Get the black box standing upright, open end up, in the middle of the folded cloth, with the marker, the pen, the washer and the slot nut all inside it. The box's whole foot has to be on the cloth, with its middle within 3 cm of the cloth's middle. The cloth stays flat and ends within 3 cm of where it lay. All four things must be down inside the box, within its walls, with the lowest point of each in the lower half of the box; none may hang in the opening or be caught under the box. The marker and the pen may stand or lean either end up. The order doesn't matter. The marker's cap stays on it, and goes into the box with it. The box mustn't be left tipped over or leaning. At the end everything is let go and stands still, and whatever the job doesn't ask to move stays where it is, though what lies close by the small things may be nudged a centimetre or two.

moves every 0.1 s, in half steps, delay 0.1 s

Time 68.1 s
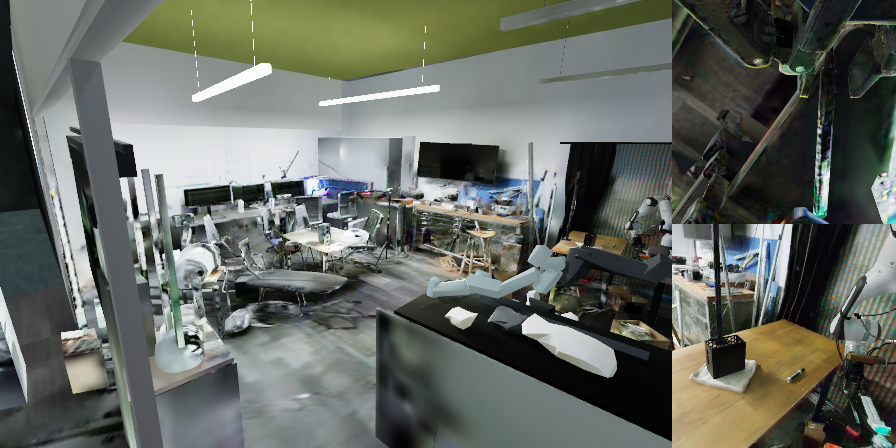C514 R999813999489581443402500518030e999658999

hold
R497496500
R499496502
R499496502
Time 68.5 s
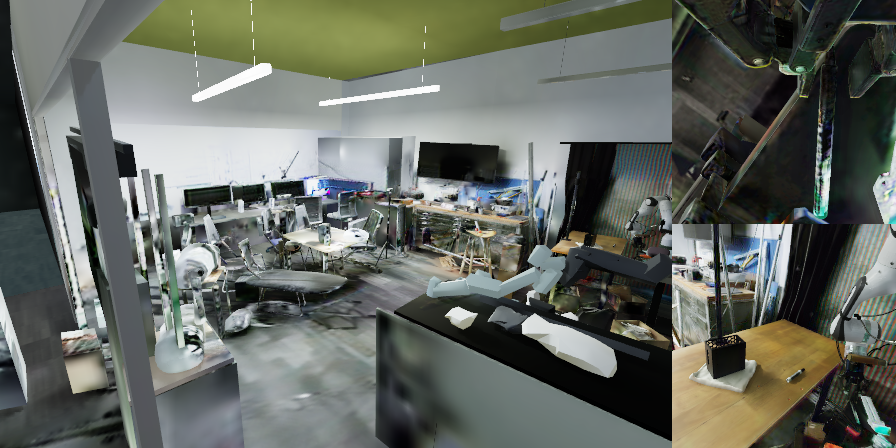C514 R999814999490581443402500518030e999658999

R499496502
R502496501
R502496501
R502496501
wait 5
R502498497500502500470
R501498498500502500470
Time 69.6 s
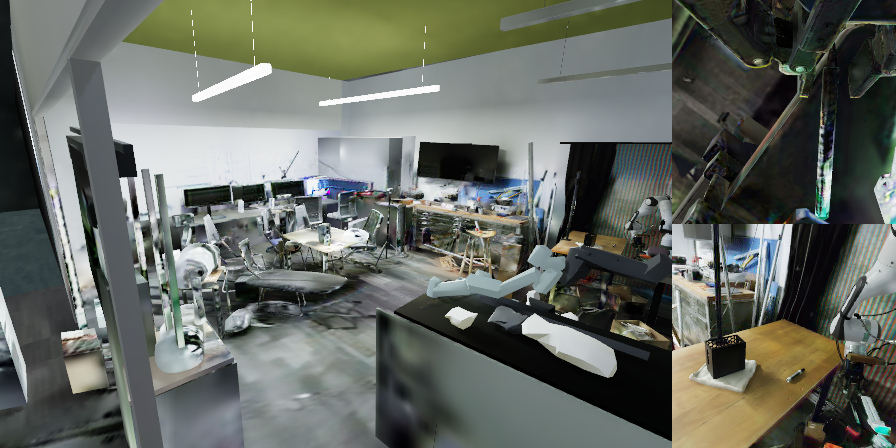C514 R999813999490582443402500518026e999658999

R501498498500500500474
R500500500500500500484
R500500500500500500490
R500500500500500500490
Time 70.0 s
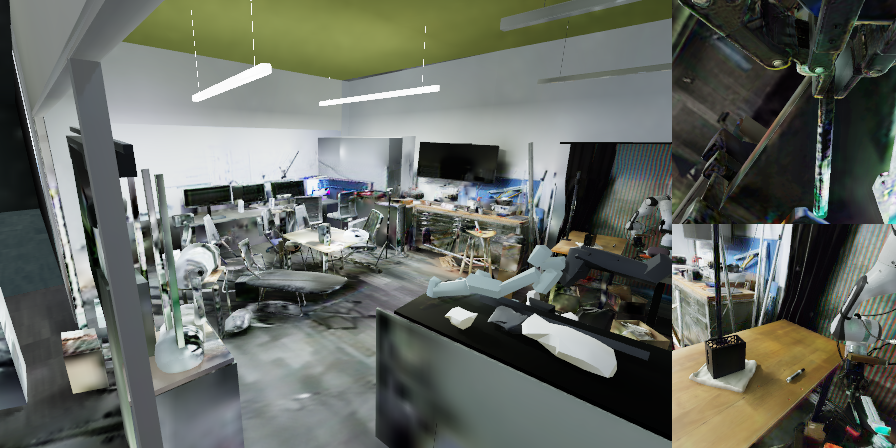C514 R999813999489582443402500518010e999657999

R500500500500500500490
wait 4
R502494504
R504488508
R508478513
R512470518
R516466519
R518464520
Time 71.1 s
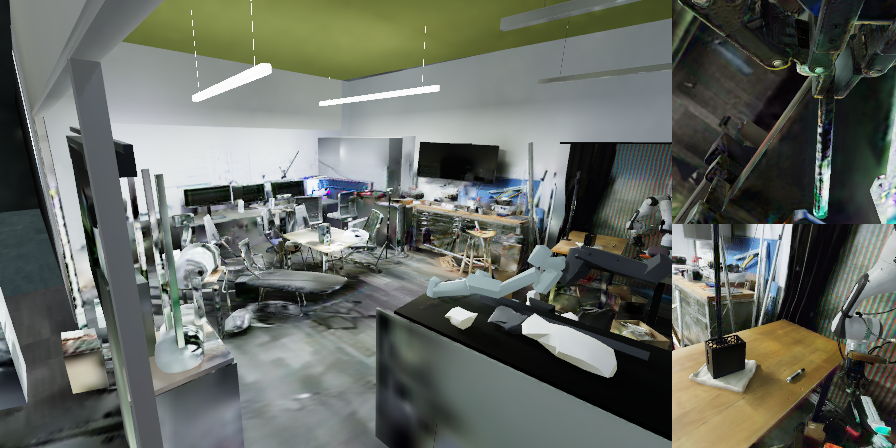C514 R999811999488583445402499519010e999656999

R516472516
R515482510
R513490507494496498490
R512494504494496498490
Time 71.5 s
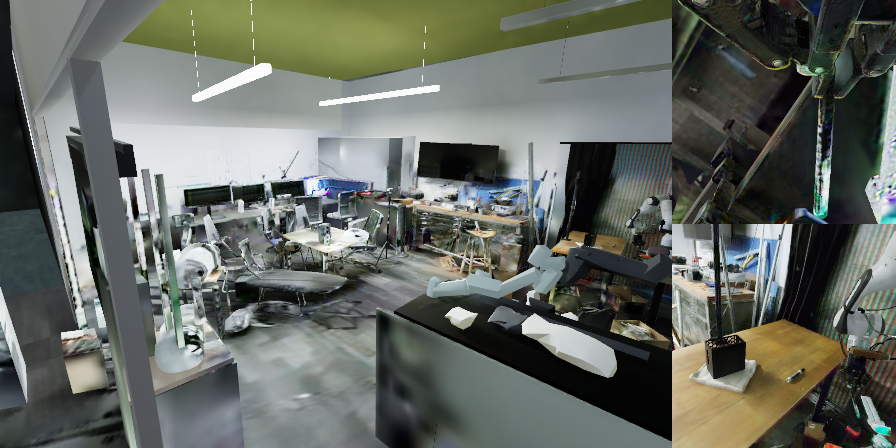C514 R999808999487583446402498520010e999655999

R512494504495496497490
R512496504495496497490
R512496504497496498490
R509500504
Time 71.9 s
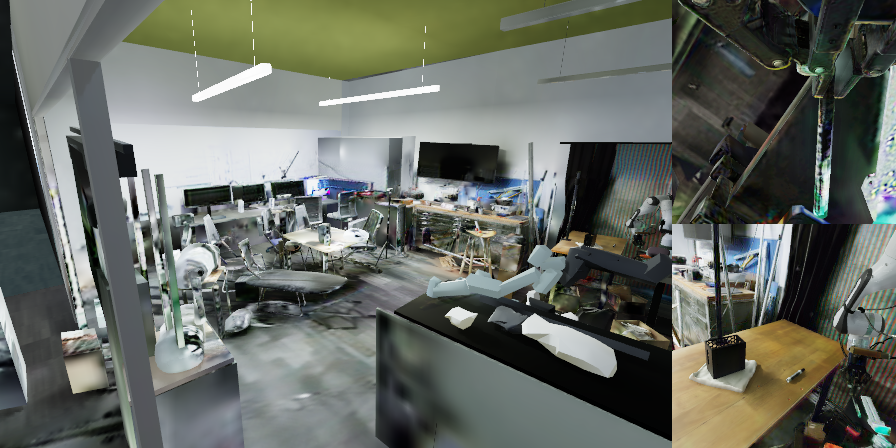C514 R999807999488582444402499519010e999655999

R506502502
R504504501
R500506500
R500506500
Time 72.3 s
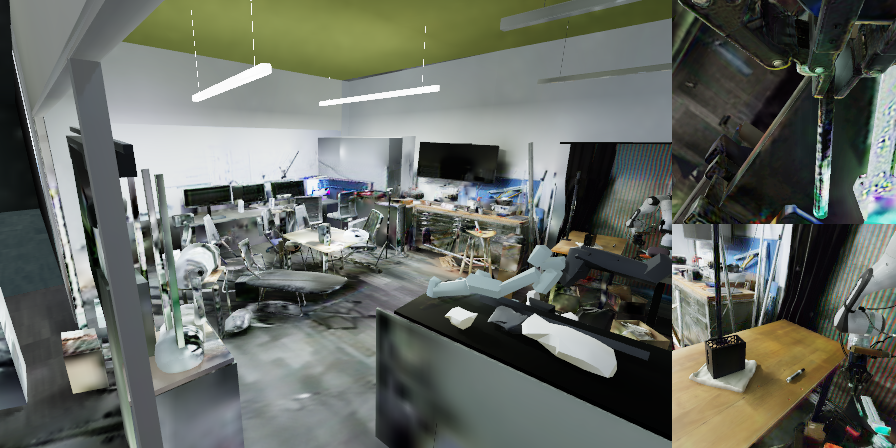C514 R999807999489582444402499518010e999655999

R498504499
R497504500
hold
hold
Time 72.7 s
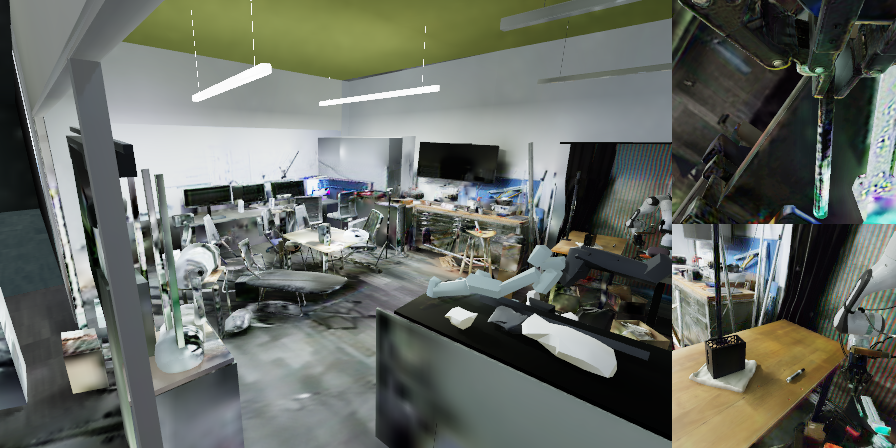C514 R999807999489582443402499518010e999655999

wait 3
R503480512
R513462524
R508422537502496501490
R499388546502494504490
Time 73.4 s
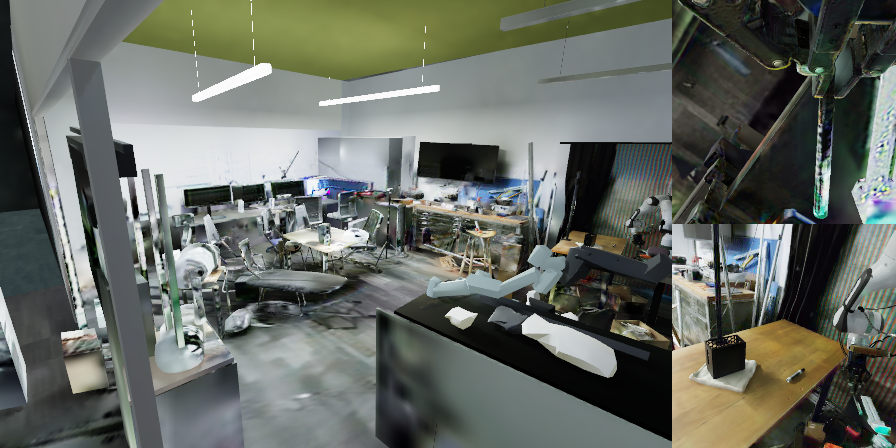C514 R999805999490582443402500517010e999654999

R471364541513476517490
R445354532523460529490
R415352515529446538490
R393352502533438543490
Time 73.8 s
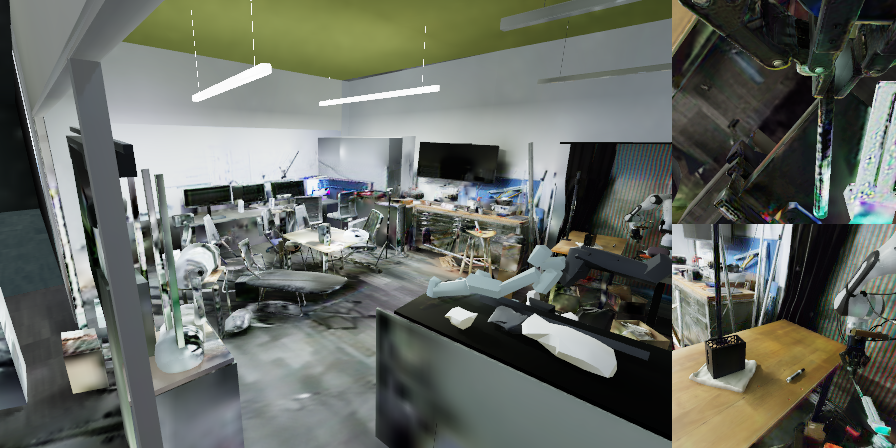C514 R999787999490585448401490503010e999649999

R382356489532436545490
R378360481532434545490
R375364482532436548490
R371368484531436549490
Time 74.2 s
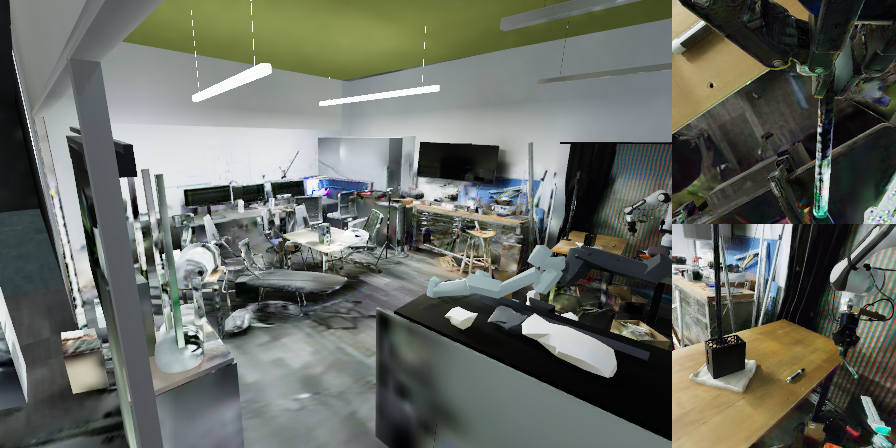C514 R999766999489590458408475469010e999642999

R366376485532436552490
R362384487532436552490
R354394491532434552490
R349402495532432552490
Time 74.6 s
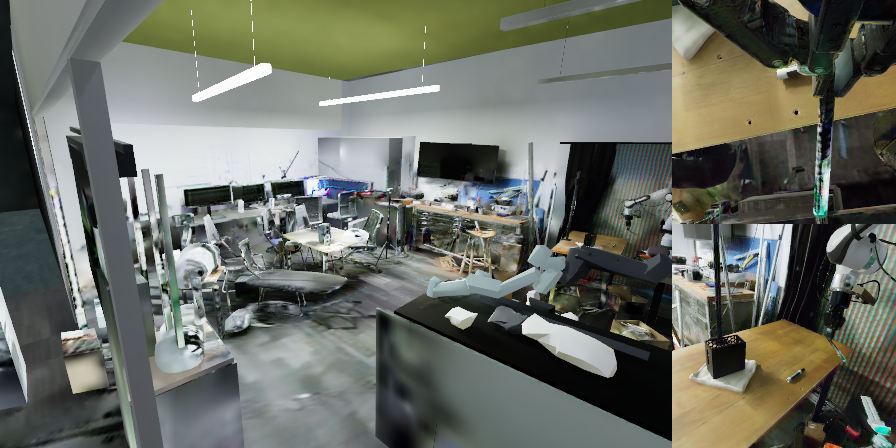C514 R999749999481593467430464439010e999640999

R340412501532430552490
R335422507532430552490
R329438513533432550490
R326450520533434550490
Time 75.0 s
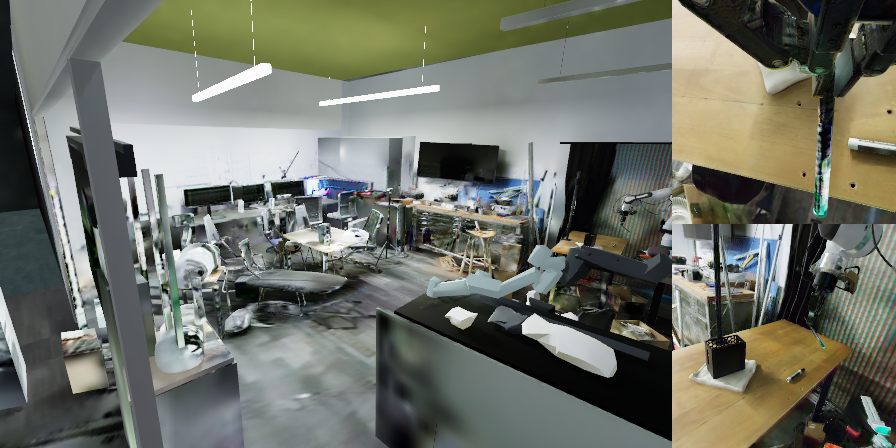C514 R999736999471591472463462415010e999640999

R322466525534434549490
R319478530534434549490
R316490533534436549490
R314494534532436548490
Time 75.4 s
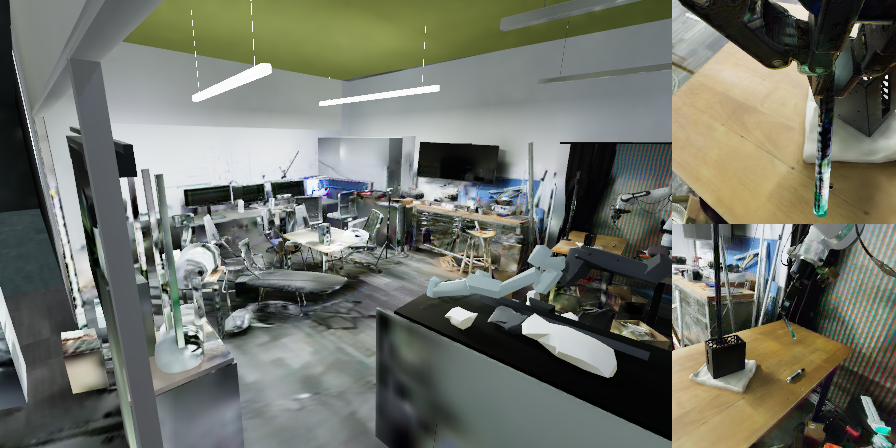C514 R999730999459588475501472404010e999640999

R314496537532436548490
R313496538532436548490
R322500540534436549490
R330506541536436550490
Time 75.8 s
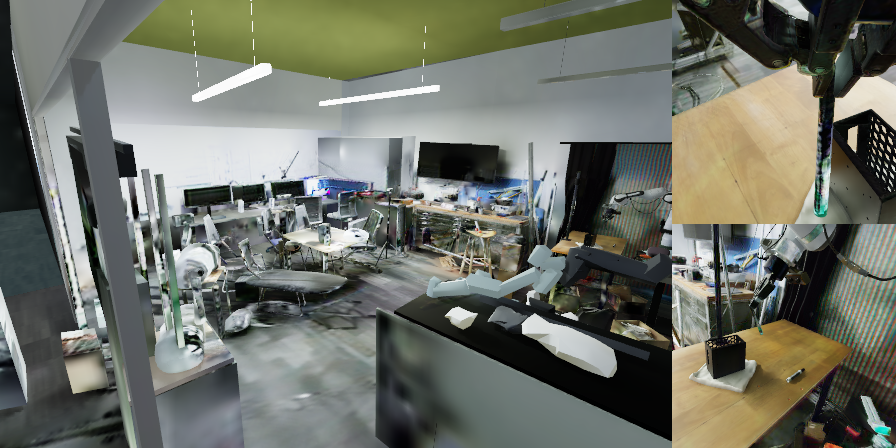C514 R999729999450582472536489407010e999642999

R350522541530448544490
R366536539524460535490
R401548535517476524490
R427552529513486517490
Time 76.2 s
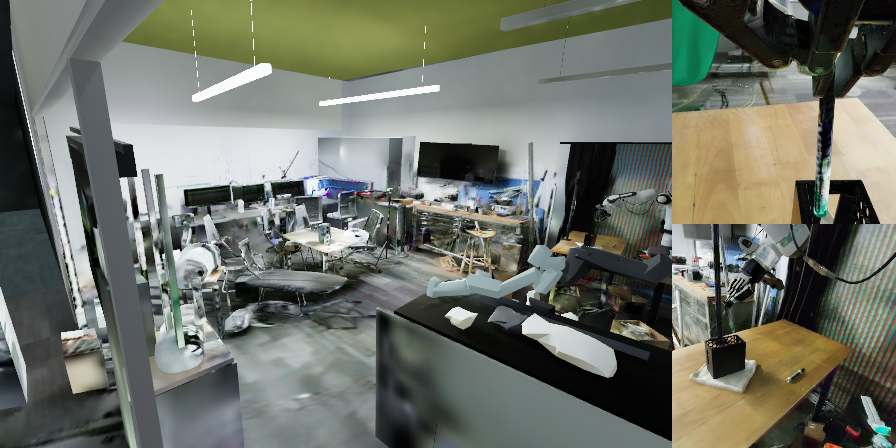C514 R999734999445577467557506418010e999646999

R454556526508494513490
R471556523507498510490
R480572520507500510490
R484590518507500510490
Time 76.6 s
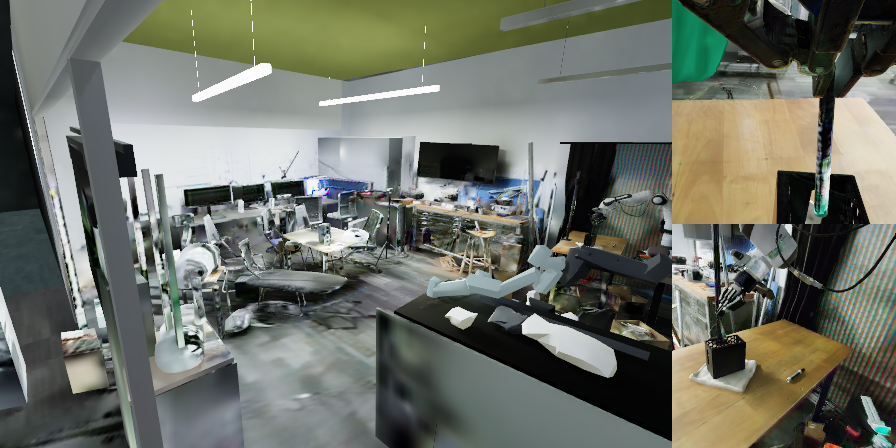C514 R999743999445576467559507420010e999650999

R488608513506502509490
R492620511506502509490
R496610512507502507490
R499592512507502507490
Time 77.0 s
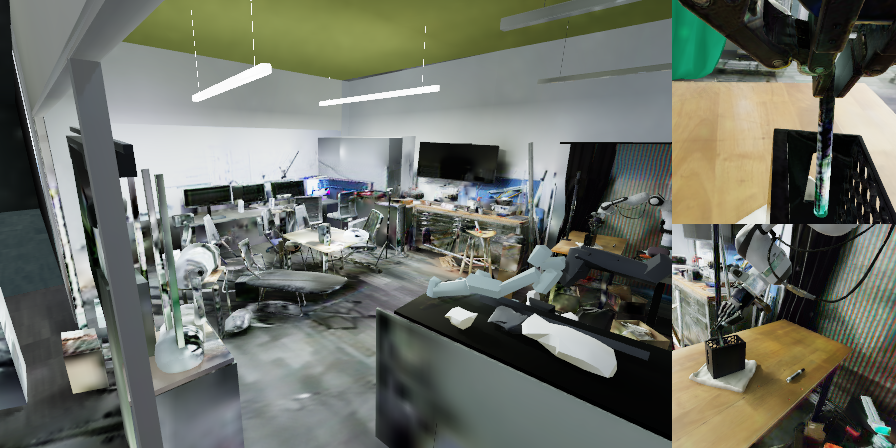C514 R999759999444576466559508420010e999654999

R499566512507502507490
R499546512507502507490
R501528513507502507490
R501520513507502507490
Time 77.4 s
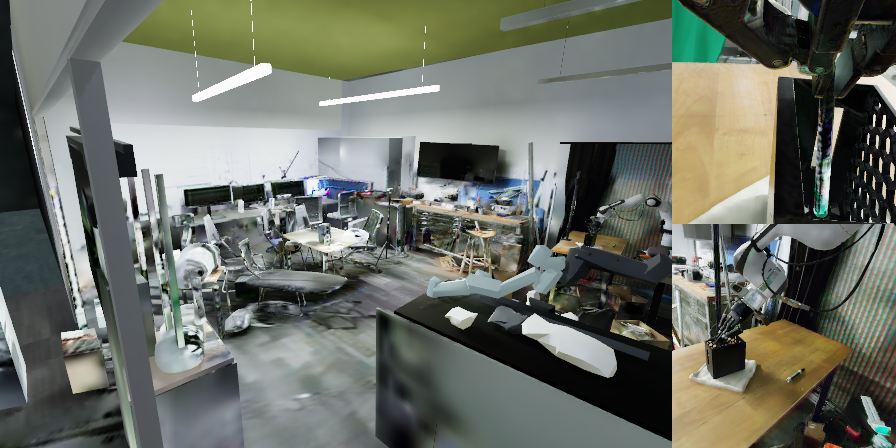C514 R999768999444575466559508420010e999657999

R501512513508502506490
R501508513508502506490
R499506512508502506490
R501504513508502506490
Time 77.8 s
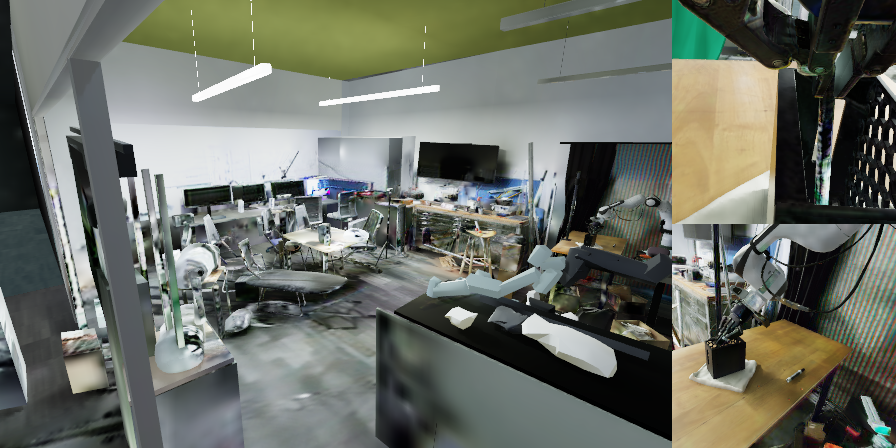C514 R999769999444575466559508420010e999657999

R501504513508502506490
R501504513508502506490
R503504507505502506490
R503504502
R504504501
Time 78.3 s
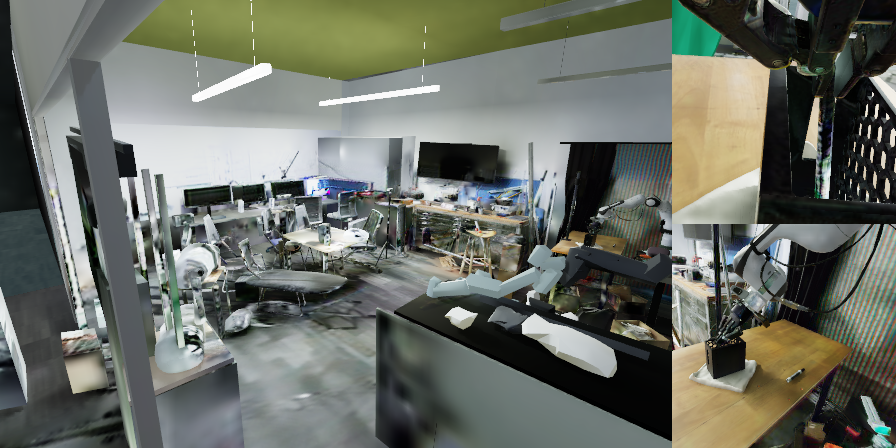C514 R999769999442575469558512420010e999657999

hold
hold
R500496497
R500496497
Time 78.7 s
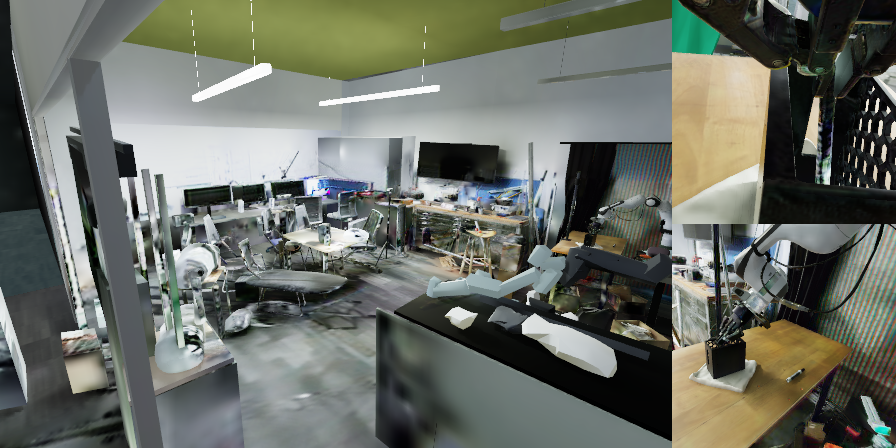C514 R999770999441575469558512420010e999657999

R501496498
R501496498
R501496498
R501496498
hold
R501496498500500500516
R501498498500500500516
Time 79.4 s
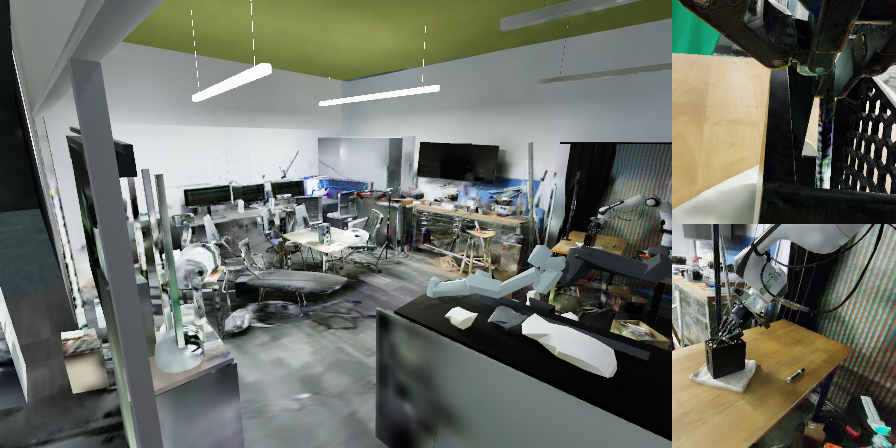C514 R999769999441575469558512420010e999657999

R501498498498500499516
R501500498498500499507
hold
hold
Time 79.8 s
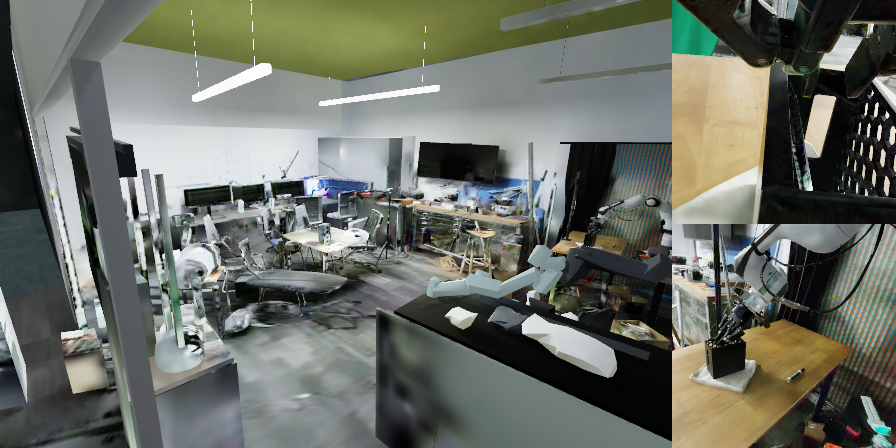C514 R999769999441575469558513420026e999657999

hold
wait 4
R501484498
R501468498
R517438497
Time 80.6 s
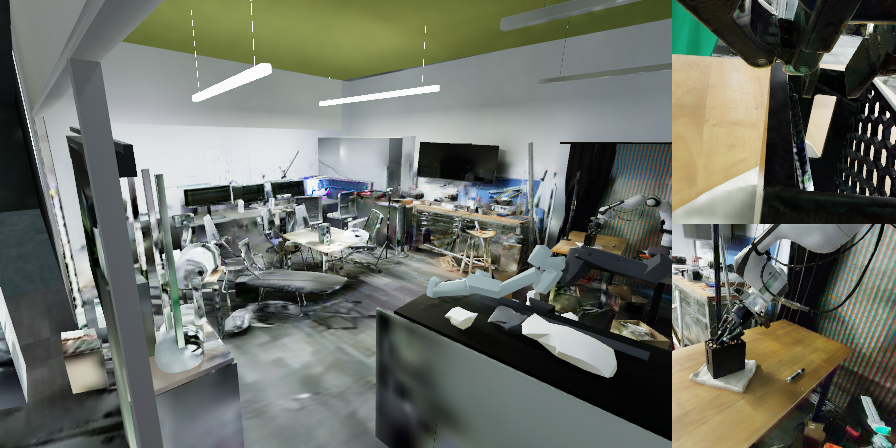C514 R999768999441575469558512419026e999656999

R533414494
R587430491511496481500
R636454485521492464500
R670492476525492454500
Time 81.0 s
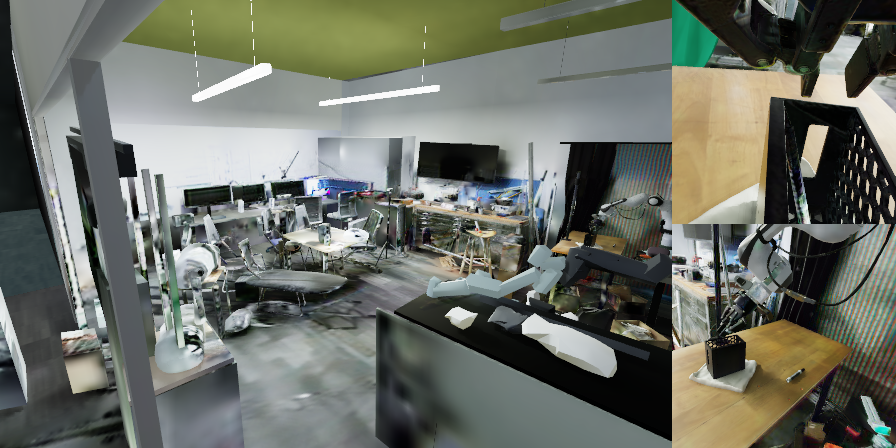C514 R999759999446579472559512420026e999652999

R680516469525492454500
R683532468527492455500
R681542474530492455500
R677542476531494456500
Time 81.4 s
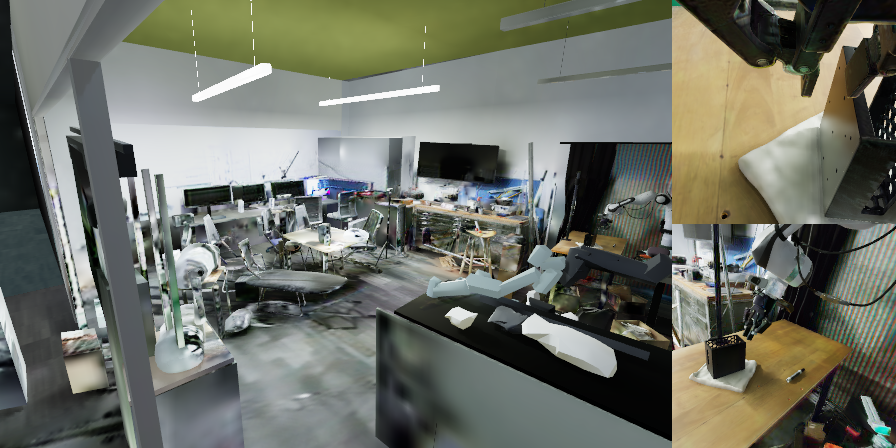C514 R999762999467592479565506424026e999645999

R673540479531494456500
R667548479534492453500
R663556482537490452500
R630576487529494467500
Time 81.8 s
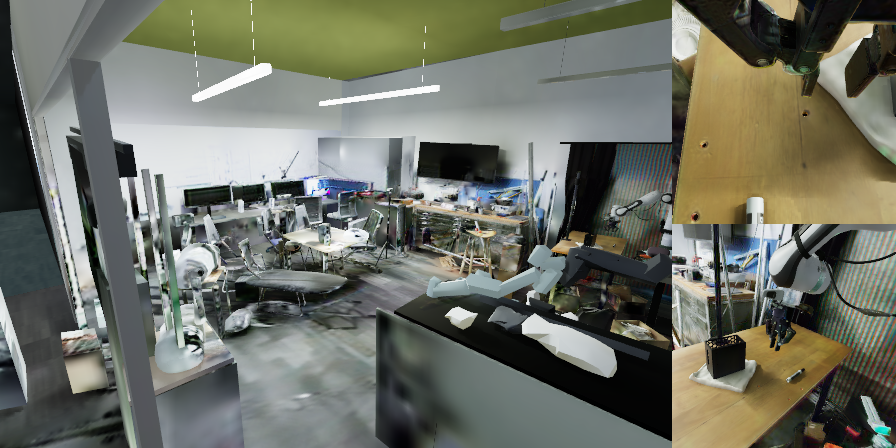C514 R999770999493599492569499428026e999642999

R597590491519496484500
R554586500511498495500
R530578509507498497500
R509552519506496499500
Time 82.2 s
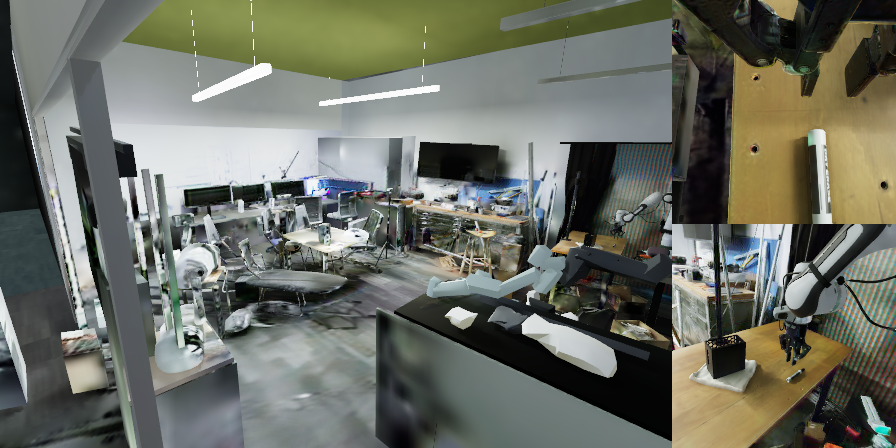C514 R999782999500600497569498428026e999642999

R498530520506496499500
R495516524506496499500
R495506524506496499500
R494502523504496501500
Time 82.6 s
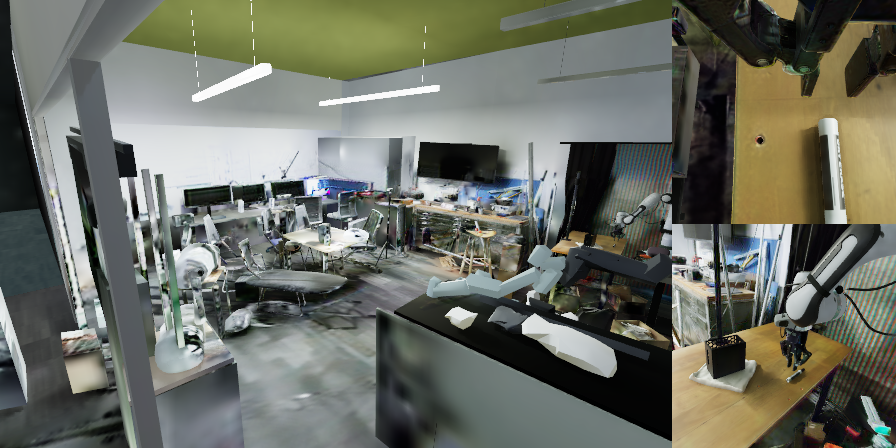C514 R999786999500600497569498428026e999642999

R494502523504496501500
R495504521
R496504517
R496504512
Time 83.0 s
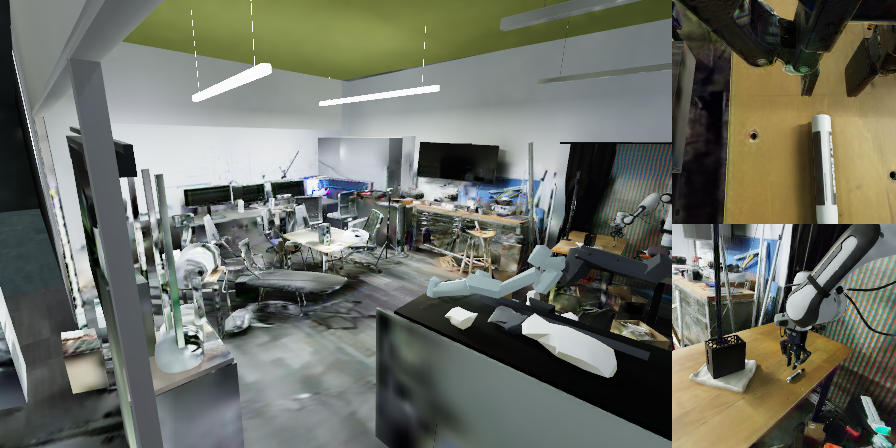C514 R999786999500600499570499428026e999642999

R497504508
R498502503
hold
hold
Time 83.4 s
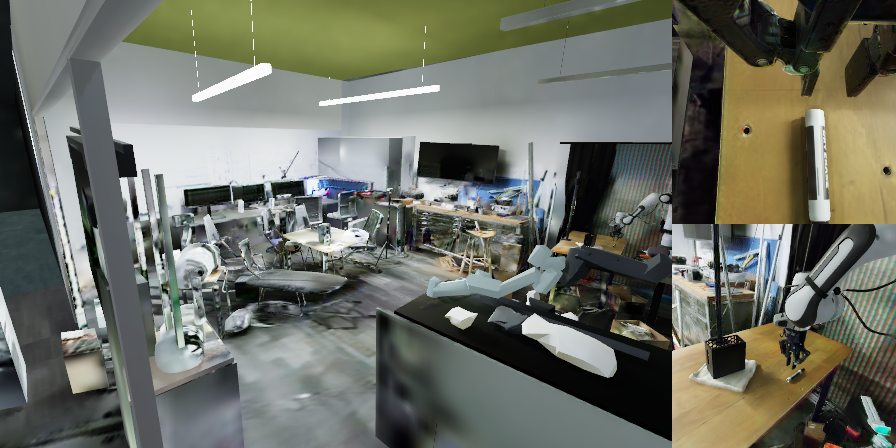C514 R999787999500600499570499429026e999643999

hold
R500498497
R500498497
R500498497
R500498497
R500498497
R500498497
R503516500502500501510
R506534502502500501510
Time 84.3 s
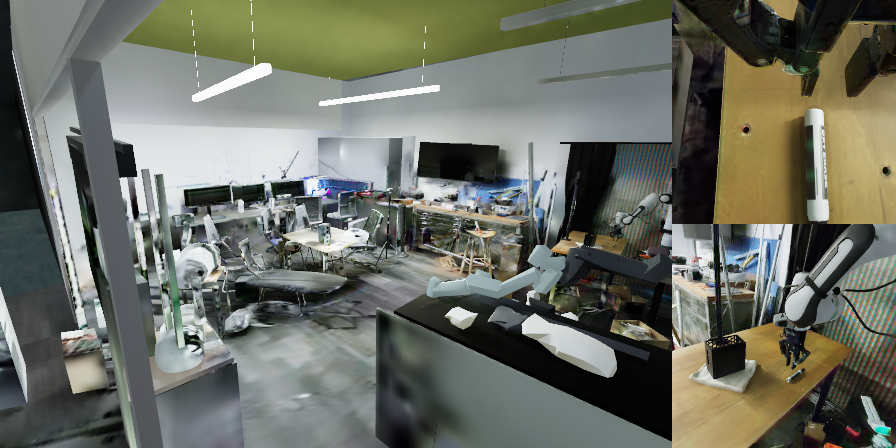C514 R999787999500600499571499429029e999643999

R510558503500500500507
R513572502
R512574501
R509558501
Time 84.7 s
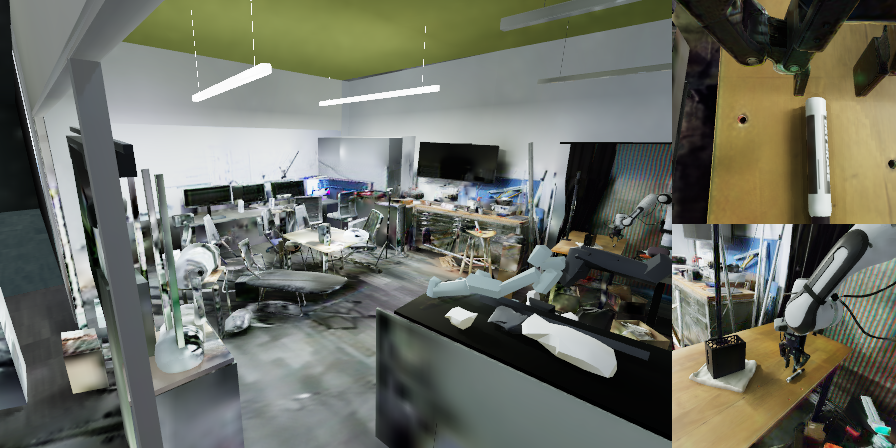C514 R999794999500600500571500429036e999645999

R504548501
R503540502
R500534503
R500528503
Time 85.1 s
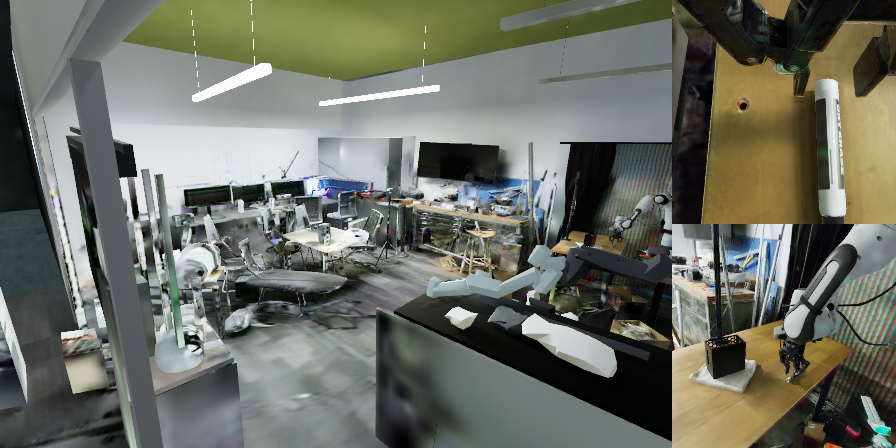C514 R999800999501600500571499430036e999647999

R499526504
R499524504
R499522504
R499520504
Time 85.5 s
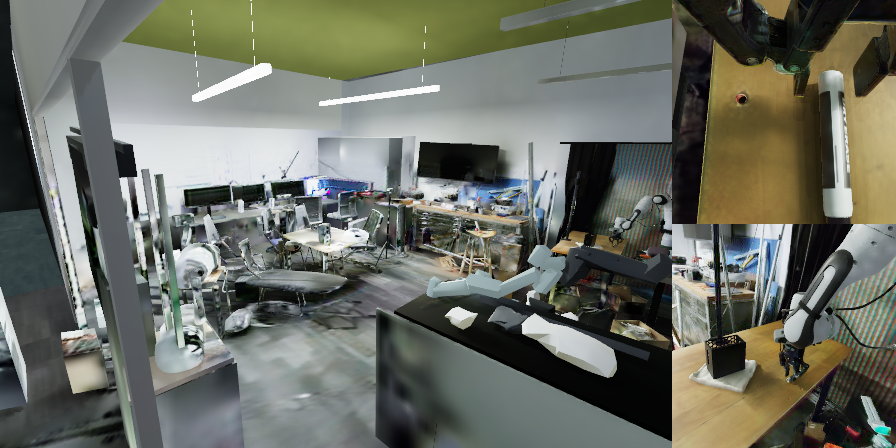C514 R999802999501600500571499430036e999648999

R498520506
R498516506
R498514506
R499512504
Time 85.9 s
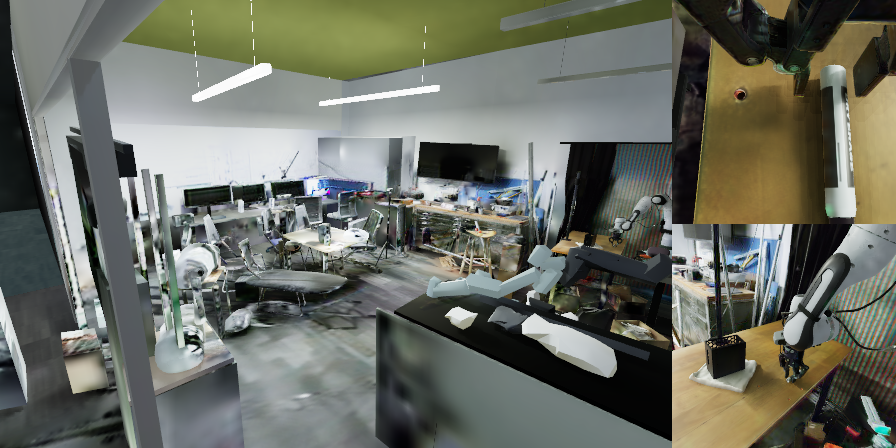C514 R999804999501600500571499430036e999649999

R499512504
R498510503
R498510503
R498508503
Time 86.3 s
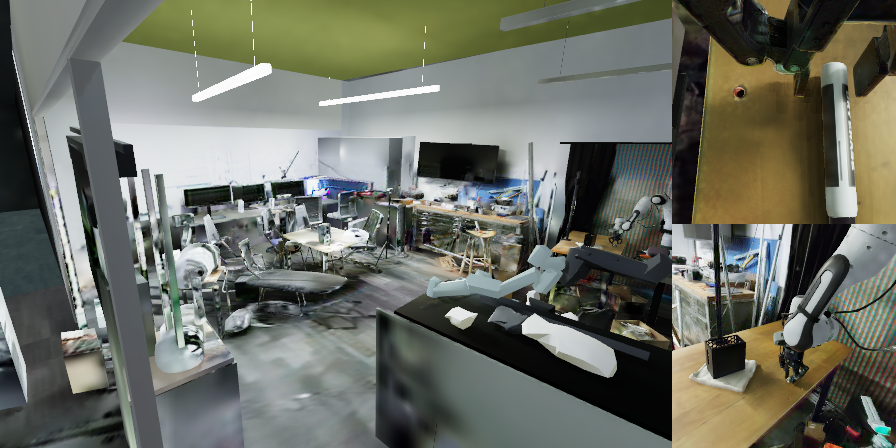C514 R999805999501600500571499430036e999649999

R498508503
R498506503
R498506503
R498506503
R496506502
R496504499
R496502499
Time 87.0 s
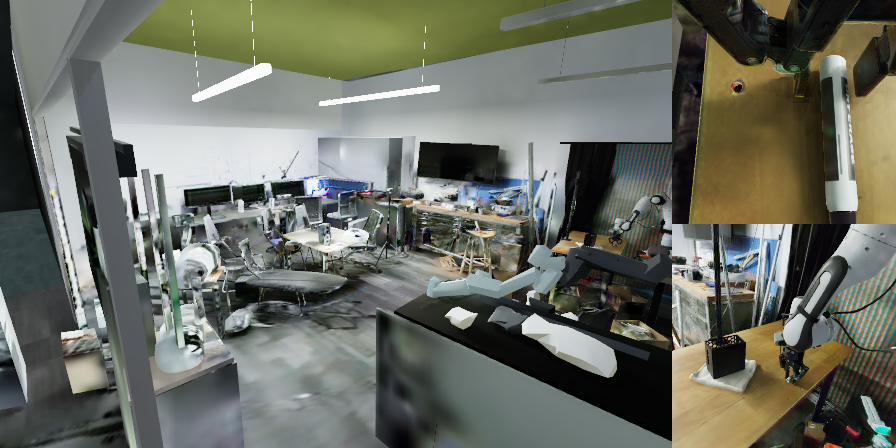C514 R999805999501600500571499429036e999650999

R497500498
hold
hold
hold
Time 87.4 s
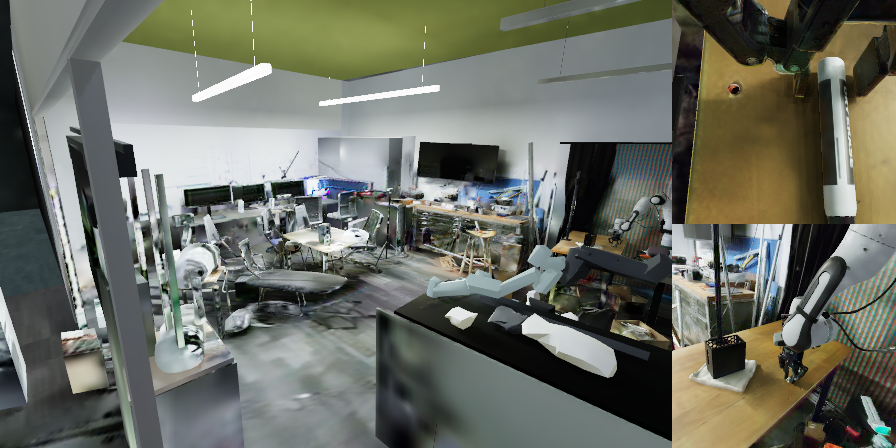C514 R999806999500600499571499429036e999650999

hold
R500498500500500500464
R500498500500500500464
R500498500500500500467
R501498498500500500477
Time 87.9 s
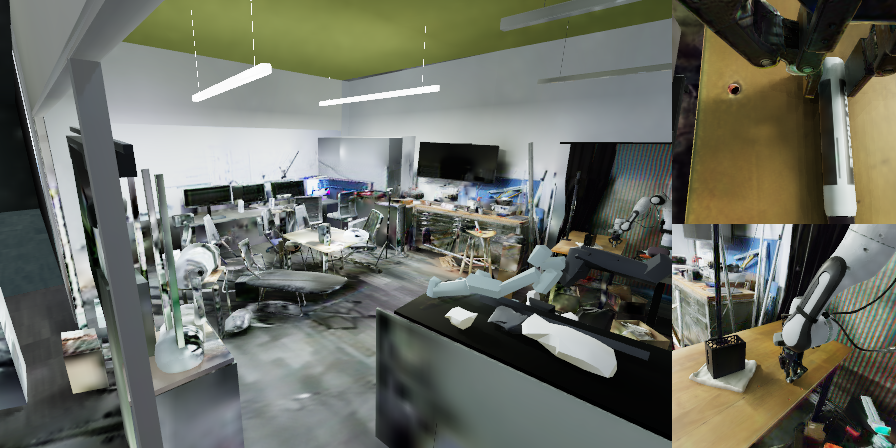C514 R999806999500600499571499429017e999650999

R501498498500500500483
R501498498500500500483
R501498498500500500483
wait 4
R501484498
R501468498
R501438498
R503410495
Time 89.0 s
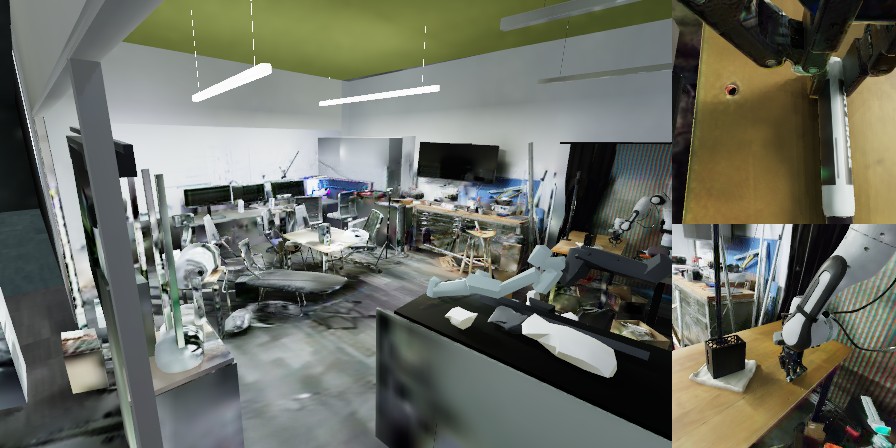C514 R999804999499600500571501429017e999648999

R493372493
R484340491
R460324491489502512490
R440320491481504526490
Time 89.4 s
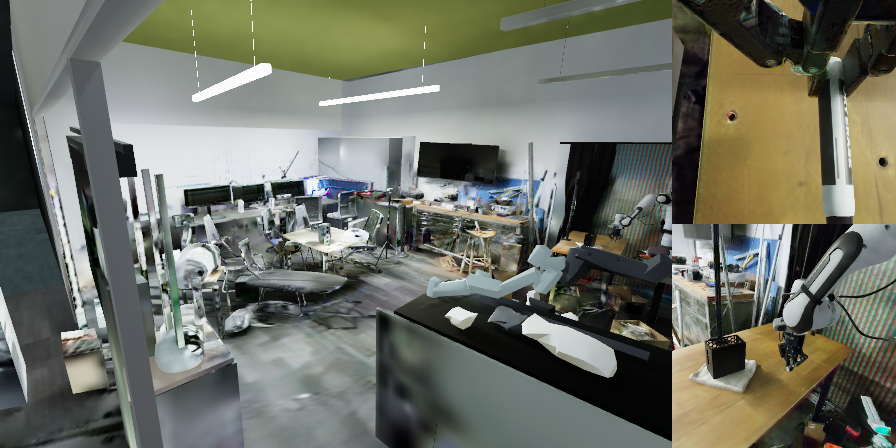C514 R999785999498600499571501429017e999644999

R420328492474506536490
R409338496472504536490
R397352500470502538490
R389364504469502539490
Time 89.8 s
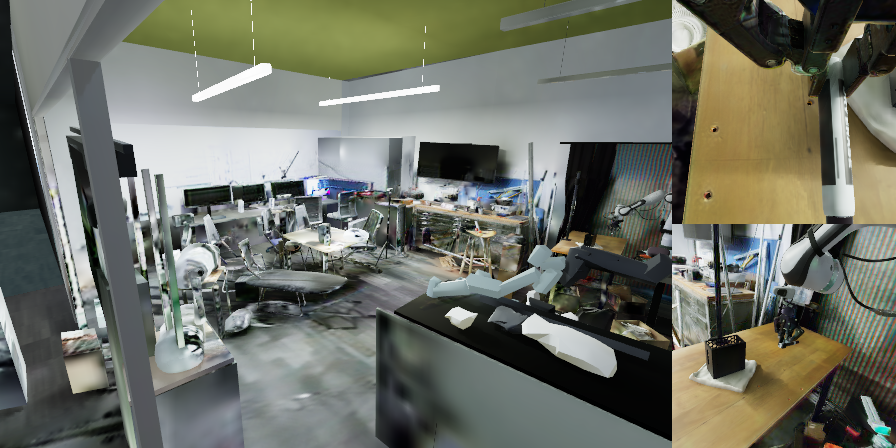C514 R999759999478597489567507426016e999641999

R374382508468502538490
R363394510468502538490
R345420514468502538490
R334442519467502536490
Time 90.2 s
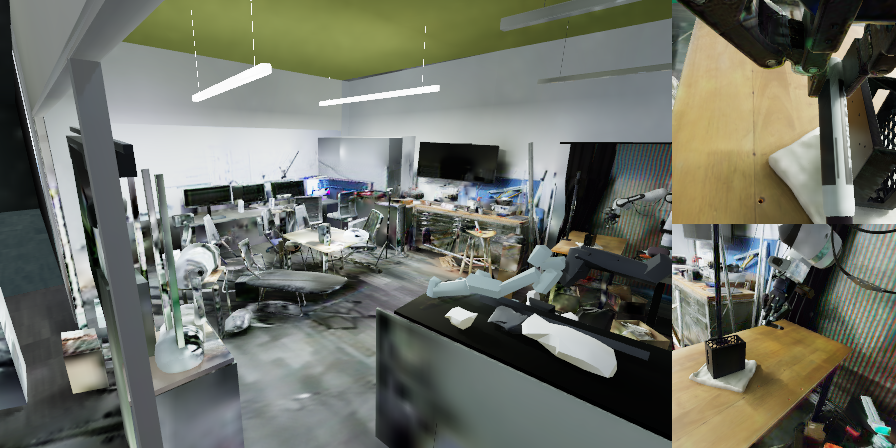C514 R999740999456587478563513423016e999641999

R324472522466500537490
R318492524466500537490
R328522524468500534490
R340542524472498529490
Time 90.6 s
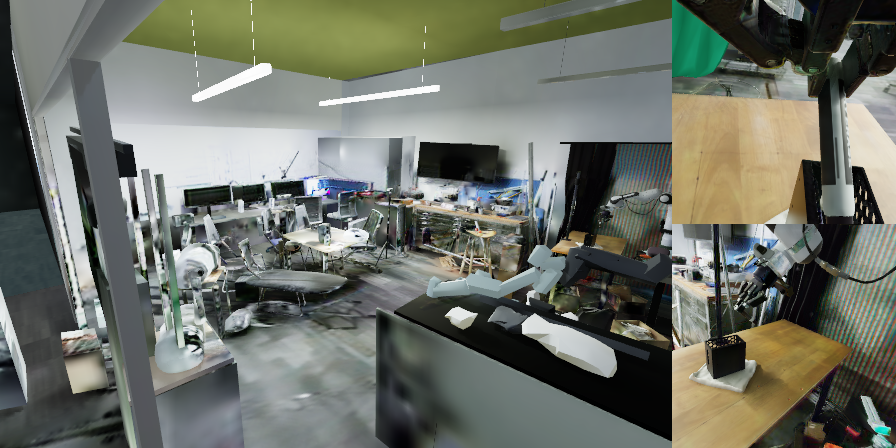C514 R999734999438572468558515420016e999645999

R384558518480496518490
R423566514487496508490
R457566511493496503490
R475562507
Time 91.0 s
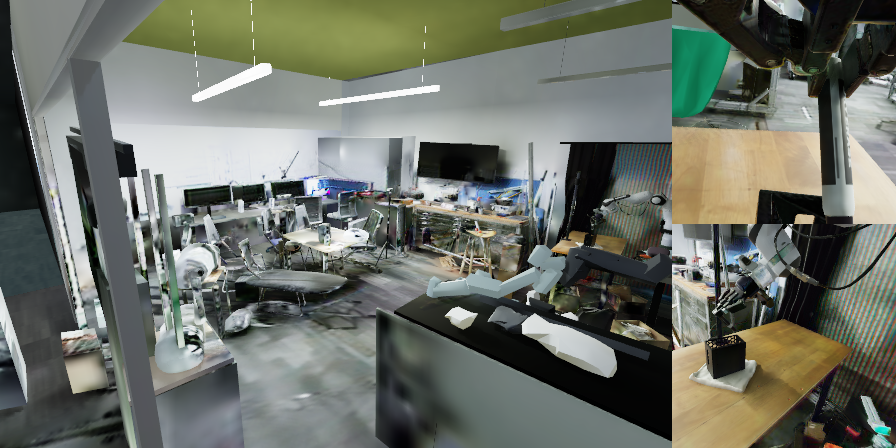C514 R999743999433564463557513419016e999651999

R484574506
R488588506
R489602505
R490612503
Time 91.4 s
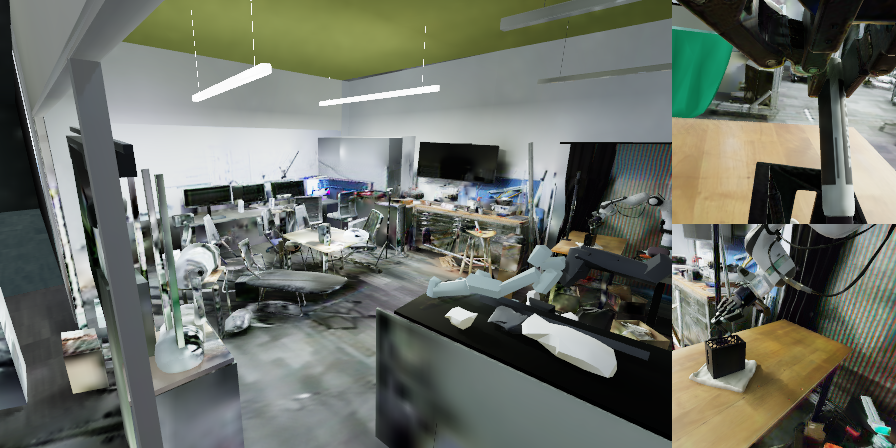C514 R999752999432563462558513420016e999654999

R493602503
R494586501
R496564502
R495546504
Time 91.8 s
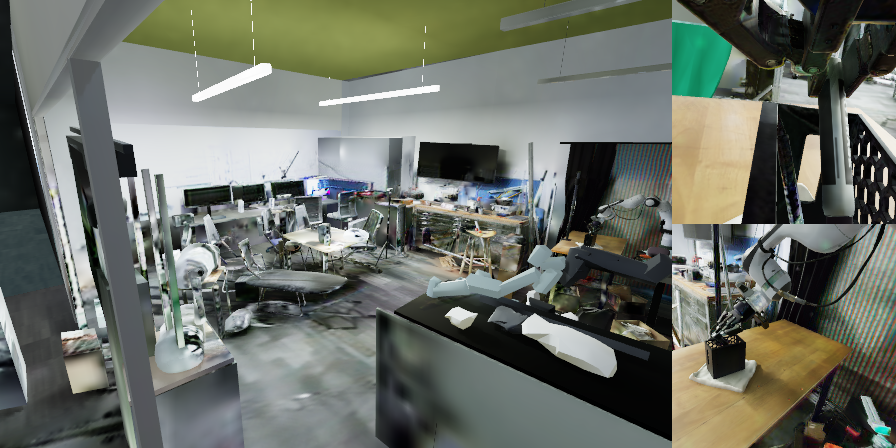C514 R999765999433563462558513420016e999658999

R495534504
R493528503
R493522503
R493518503
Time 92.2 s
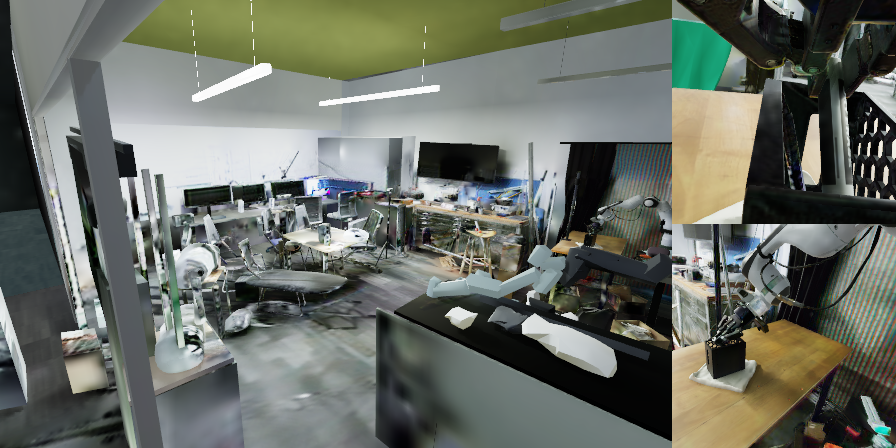C514 R999768999433563462558513420016e999659999

R495516504
R495514504
R495514504
R495510504
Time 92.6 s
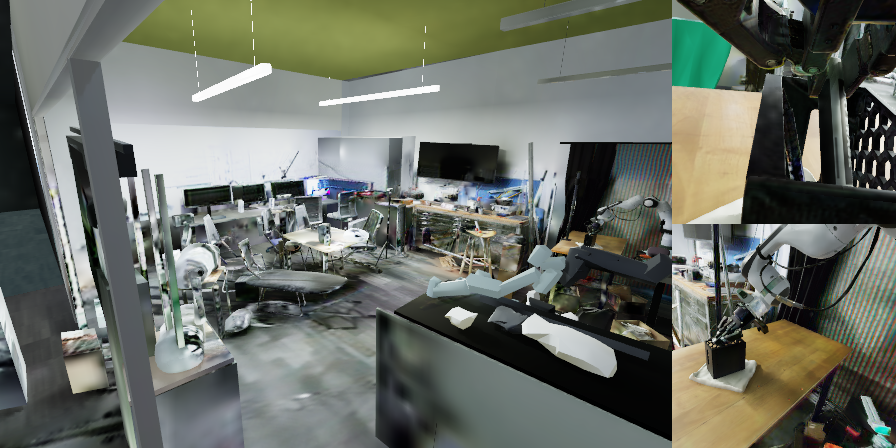C514 R999769999433563462558513420016e999660999

R496506502
hold
hold
hold
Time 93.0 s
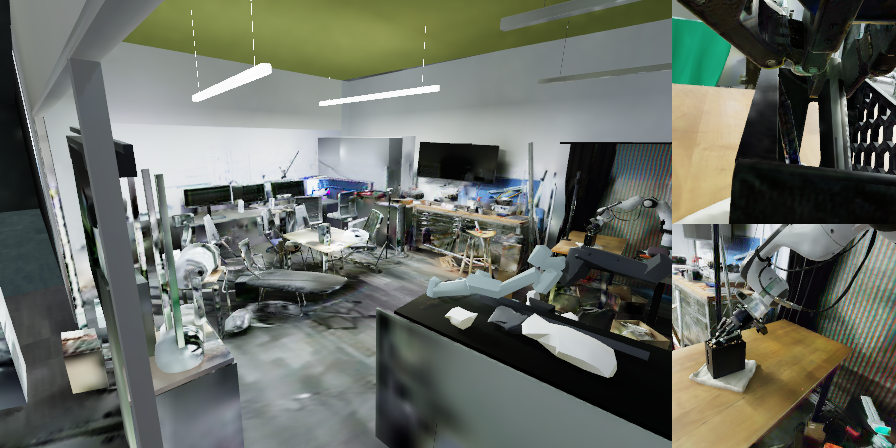C514 R999770999433563462558513420016e999661999

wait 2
R502500497
R502500497
R502500497
R504500498
R504500498
R504500498500500497514
R504500498500500497510
R504500498500500497510
